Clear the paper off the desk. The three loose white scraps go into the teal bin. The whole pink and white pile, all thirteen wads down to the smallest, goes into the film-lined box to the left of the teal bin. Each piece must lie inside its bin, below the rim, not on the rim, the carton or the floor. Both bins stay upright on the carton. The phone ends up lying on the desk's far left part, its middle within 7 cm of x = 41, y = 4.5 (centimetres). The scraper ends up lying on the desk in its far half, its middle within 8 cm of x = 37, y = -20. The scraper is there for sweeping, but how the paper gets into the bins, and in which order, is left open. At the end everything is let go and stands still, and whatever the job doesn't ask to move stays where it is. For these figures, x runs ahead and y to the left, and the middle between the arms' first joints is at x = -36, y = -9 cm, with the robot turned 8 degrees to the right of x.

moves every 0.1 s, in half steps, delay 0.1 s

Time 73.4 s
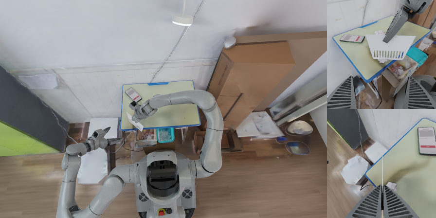C562 R437800387457588521568516572001e555704363 L411798359547567558578500437119e381740226

R480504519484532519499e525560512
R482506516486532520499e528570511
R486528507484532519499
R487538505484532519499
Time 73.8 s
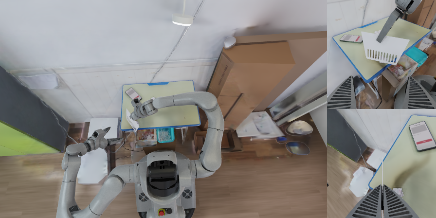C562 R433800391450584523578533553001e559714365 L411798359547567558578500437119e381740226

R493546501490518513499
R502554501496506505499e508560502
R506538505e509546500
R514526507
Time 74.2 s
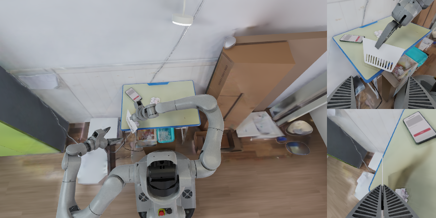C562 R432809392446581524581541543001e562723365 L411798359547567558578500437119e381740226

R518514513
R518512513
R516510512
R515510511
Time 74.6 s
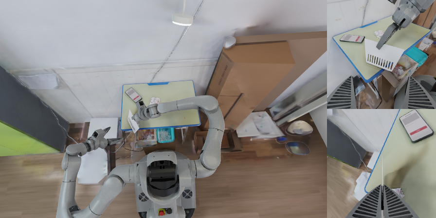C562 R434811394446581524581541542001e564726365 L411798359547567558578500437119e381740226

R522508515501502498499
R531506519503502495499e517510497
R550502526503500493499e528504493
R562502529503500493499
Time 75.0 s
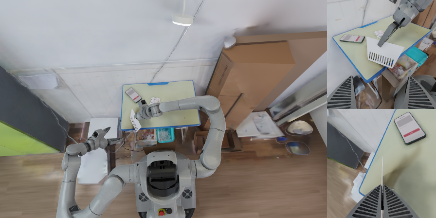C562 R439812397448582525582539542001e567726364 L411798359547567558578500437119e381740226

R569500532504500491499
R570500531504500491499
R546500519503500495499
R542502515503500495499
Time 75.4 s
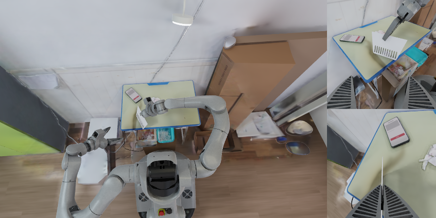C562 R451812402452584527584534543001e574725363 L411798359547567558578500437119e381740226

R542502513503500495499
R535502510
R518490504
R508480502
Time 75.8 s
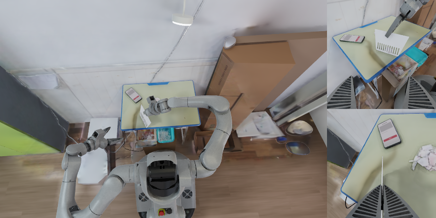C562 R457811405454584528584532543001e577723361 L411798359547567558578500437119e381740226

R502464501
R500452500
R501466503
R501486503
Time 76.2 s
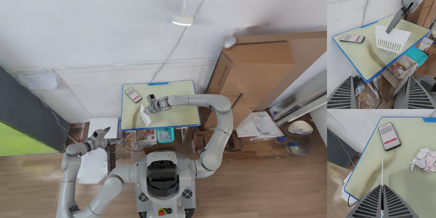C562 R457805405454584528585531543001e577720361 L411798359547567558578500437119e381740226

hold
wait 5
R518488522504496491499
R538476542508492484499
R536472546509492485499
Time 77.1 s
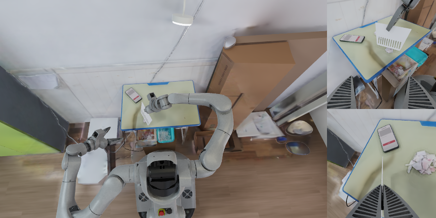C562 R460803407457586529585527545001e577718361 L411798359547567558578500437119e381740226

R538484547509492485499
R546494553511490481499
R550498554512488479499
R532500535508492488499
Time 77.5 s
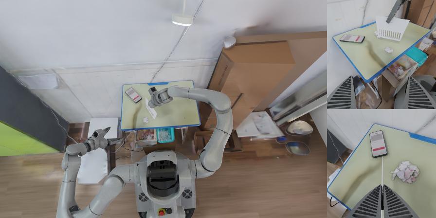C562 R469799418466588532584513552001e574713361 L411798359547567558578500437119e381740226

R532502535508492488499
R545504545512490484499
R550502552513490482499
R533502533508494488499
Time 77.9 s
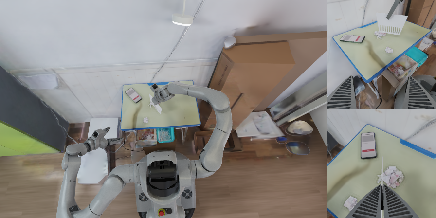C562 R477799427473589537582501558001e573711361 L411798359547567558578500437119e381740226

R535502534509492486499
R546504544512490484499
R552506549513490482499e499512502
R534506531508492488499e499514502
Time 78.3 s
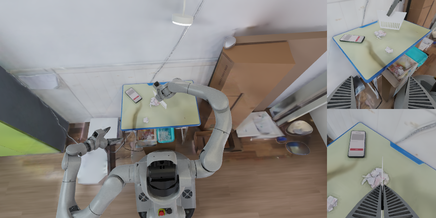C562 R486799435480588543577487562001e572710361 L411798359547567558578500437119e381740226

R534520527507494490499
R545528537510492487499
R545532532509492486499
R523542513503496493499
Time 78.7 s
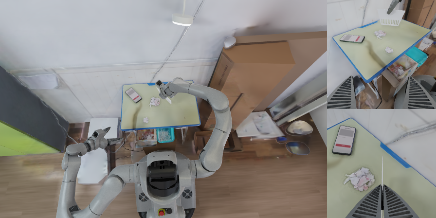C562 R494801444485586549572475564001e573712362 L411798359547567558578500437119e381740226

R506554501
R494546490
R487530485
R484520483e494520504
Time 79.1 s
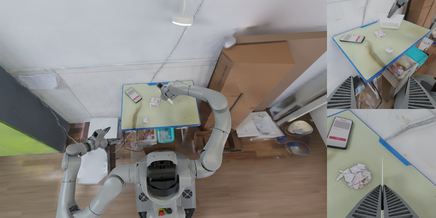C562 R495808444487585550571473565001e573716362 L411798359547567558578500437119e381740226

R482518483e494520504
R484518482
R486516482
R474510476500496500499
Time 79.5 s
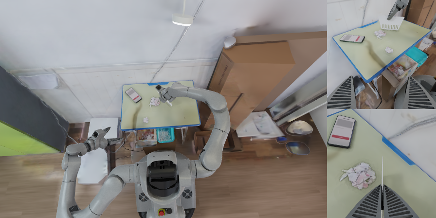C562 R493810442487586550571473565001e572718363 L411798359547567558578500437119e381740226

R463510470
R452508455500490500499
R445506448500484500499
R443504442500478500499
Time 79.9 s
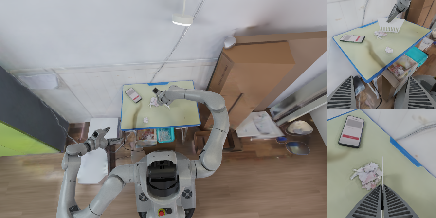C562 R486811435485586550568472568001e570718363 L411798359547567558578500437119e381740226

R444504440501476498499
R464504459500486500499e495508502
R466504460500484500499e499512502
R464508450501476498499
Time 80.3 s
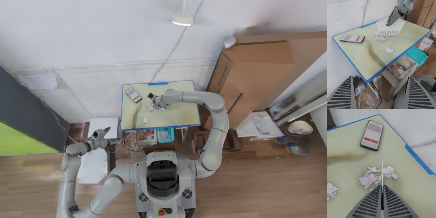C562 R477811426479585548559472576001e569718364 L411798359547567558578500437119e381740226

R473510459498482499499
R474506457498482499499
R462504445500474500499
R473504459500482500499
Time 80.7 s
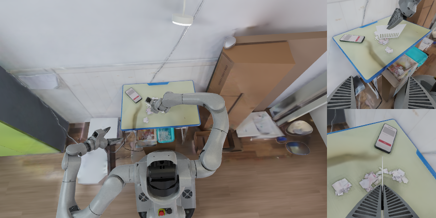C562 R471811418473585545547471583001e569719364 L411798359547567558578500437119e381740226

R476504458500482500499
R468504445501474498499
R477504456498480499499
R480504462498484499499e500512500
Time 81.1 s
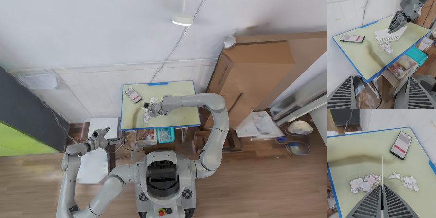C562 R465811410467585541535470589001e570719363 L411798359547567558578500437119e381740226

R481504460500482500499e500514500
R484510459498484499499
R486508465498486499499
R490508473498492499499
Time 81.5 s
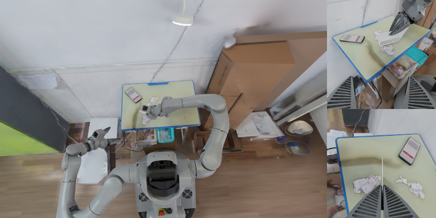C562 R462811404463585538526470592001e570720363 L411798359547567558578500437119e381740226

R491508476498492499499
R491506476498492499499
R491506476498492499499
R493506477498492499499
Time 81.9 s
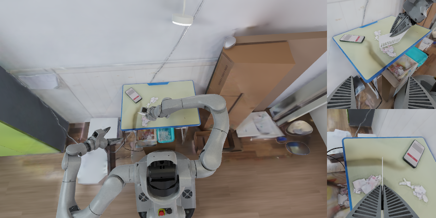C562 R461811401461585537521469593001e570720363 L411798359547567558578500437119e381740226

R493506477498494499499
R492506479498494499499
R494506480498494499499
R494506480498494499499
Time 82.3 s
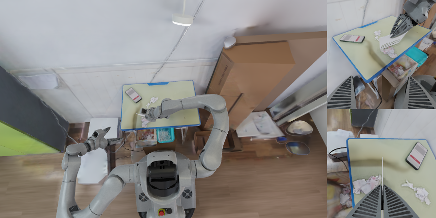C562 R460811399460585536519469593001e570720364 L411798359547567558578500437119e381740226

R497506483
R497504488
R499504488
R498506490
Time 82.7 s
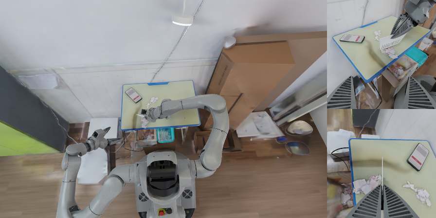C562 R459811398460585535517469594001e570719364 L411798359547567558578500437119e381740226

R500506491
R500506491
R500504491
R501504494
R501504494
R500504496
R500504496
R502504496
R502504496
R502504496
R502502496
R502504496
R502504496
R502502496
R493470501498496499499
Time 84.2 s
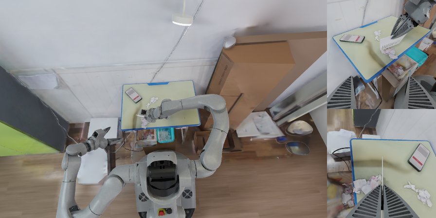C562 R459811397460585535516469594001e569719364 L411798359547567558578500437119e381740226

R486440507500492500499
R465448532504482502499
R448476549504474500499
R446498545502474501499
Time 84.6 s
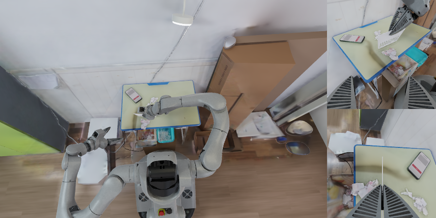C562 R454804399457585530506470595001e567716364 L411798359547567558578500437119e381740226

R445508541502474501499e467518509
R466520526502486501499e480528506
R484532510
R491522500
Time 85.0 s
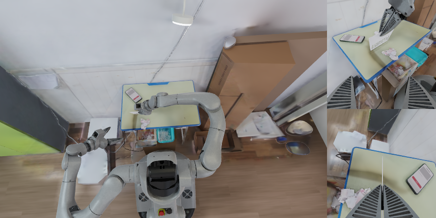C562 R447807405454585524493469595001e562718365 L411798359547567558578500437119e381740226

R496512500
R498506495
R500506491
R502506490
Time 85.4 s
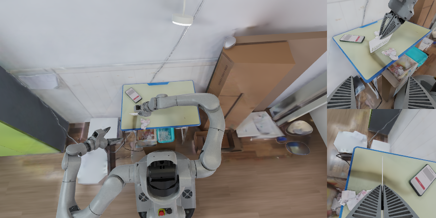C562 R446810403453585524492469595001e562720365 L411798359547567558578500437119e381740226

R503508488
R502508490
R502506490
R501502483
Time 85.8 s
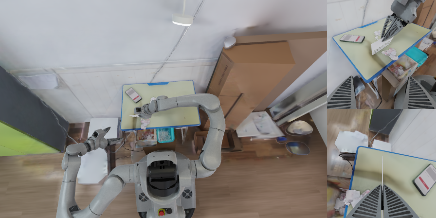C562 R446811400453585524492469595001e563721365 L411798359547567558578500437119e381740226

R504504473499500502499
R509504458497496501499
R514502442497494501499
R517502435496490498499e527514495
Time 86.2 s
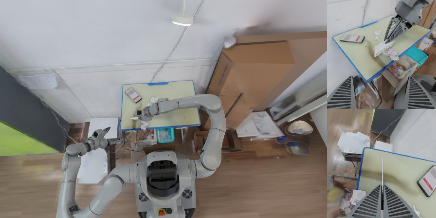C562 R447811394452585523491469595001e565722365 L411798359547567558578500437119e381740226

R520502434496484498499e529514494
R516504437498490499499
R513502435
R507504461
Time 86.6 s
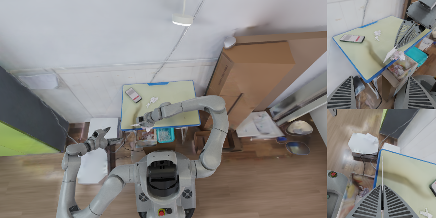C562 R450811380451585518483471594001e569723364 L411798359547567558578500437119e381740226

R505504471497500501499
R505502465
R505502471
R502492490
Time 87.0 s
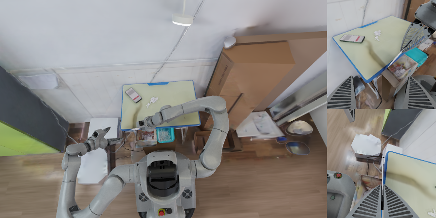C562 R450811373450585517483472594001e570724364 L411798359547567558578500437119e381740226

R503480499
R500462504e497488501
R498450508e497482501
R501470507
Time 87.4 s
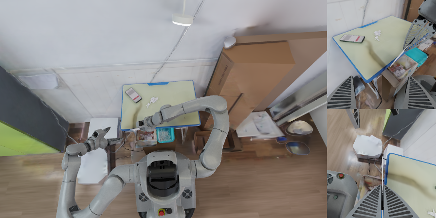C562 R451807371451586516483473595001e570722364 L411798359547567558578500437119e381740226

R500488509
R499494506
R499494506
R499496506
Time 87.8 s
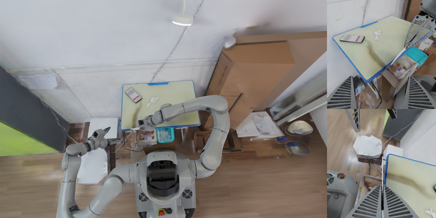C562 R451804371451586516483473595001e570721364 L411798359547567558578500437119e381740226

R497498505
R498498504
hold
hold
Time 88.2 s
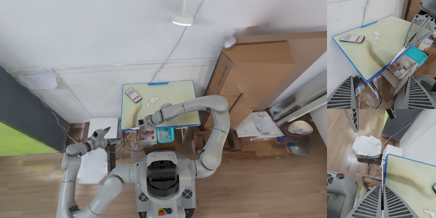C562 R451804372451586516483472595001e570721364 L411798359547567558578500437119e381740226

hold
R505488527500506500499
R512476554500512500499
R514478551500512500499
R516490552500514500499
R518498561498516499499
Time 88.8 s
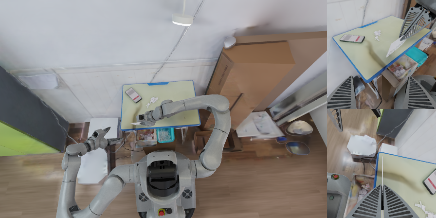C562 R453800381452585520490472595001e571719363 L411798359547567558578500437119e381740226

R520500571501516498499
R521504572501516498499
R521504572498516499499
R520506569498516499499
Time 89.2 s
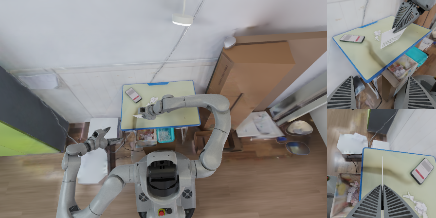C562 R456799395454585526501471596001e571719363 L411798359547567558578500437119e381740226

R519506567500516500499
R519508567500516500499
R520508569499516497499
R519508567499514497499
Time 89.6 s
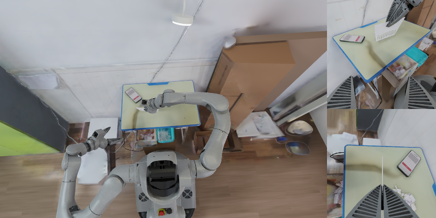C562 R459799410457585531512471595001e570720363 L411798359547567558578500437119e381740226

R519508567498514499499
R519508567498516499499
R518508566500516500499
R518510566500516500499
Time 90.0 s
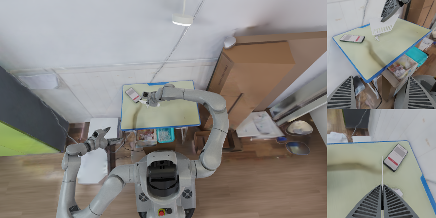C562 R463799424461585536523471593001e567720364 L411798359547567558578500437119e381740226

R519510567498514499499
R518510566498514499499
R515506567500516500499
R514508564500514500499
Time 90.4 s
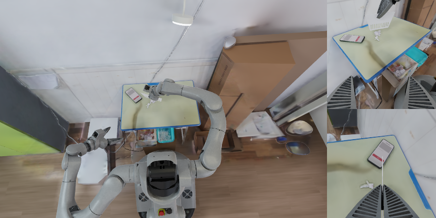C562 R467799439466585540533471590001e563721365 L411798359547567558578500437119e381740226

R516510565498514499499
R515508567498514499499
R513506566500514500499
R511520561500514500499
